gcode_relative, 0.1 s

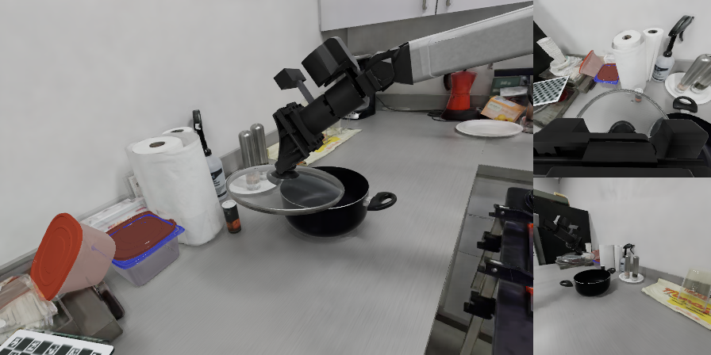R 570 186 249, 77 32 -55, 30 -94 -14, 42. Camera 249 592 483, 61 -65 -44, -77 -63 -13

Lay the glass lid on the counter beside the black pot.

G91 G1 X-3.9 Y22.9 Z-5.5 A-0.8 B-0.6 C2.1 S0.0
